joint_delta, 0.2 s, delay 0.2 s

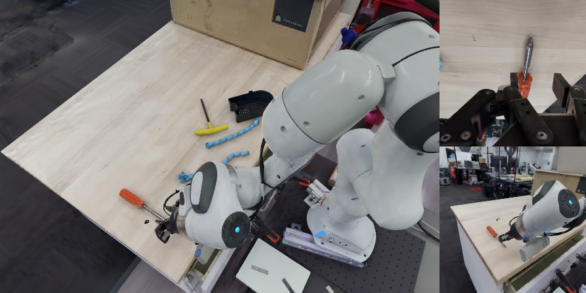R joints 46 3 -6 -144 -94 156 123, 429 321 64, 67 2 -74, -3 100 0, 44. Camera 132 472 841, 32 -47 -82, -83 -56 0

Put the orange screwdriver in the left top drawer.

R492556500524423507580499
